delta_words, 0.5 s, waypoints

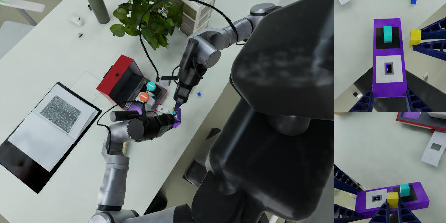R 32 761 231, -35 81 -47, 17 55 82, 12. L 34 768 162, 60 74 29, 59 -66 47, 40. Camera 918, 0 96 27, 100 0 0

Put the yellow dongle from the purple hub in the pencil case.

R right 47 down 34 away 119 tipaway 16 cw 8 tipright 24 close 12 L right 0 tipaway 0 close 40
